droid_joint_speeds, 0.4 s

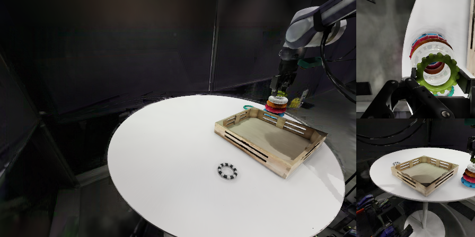R joints -18 25 -1 -98 -1 124 -13, 626 -223 120, -1 0 -100, 7 100 0, 66. Camera 283 553 379, 77 -41 -49, -49 -87 -4

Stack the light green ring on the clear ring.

[0.01, 0.06, -0.01, 0.02, -0.03, 0.00, 0.02, 0.71]
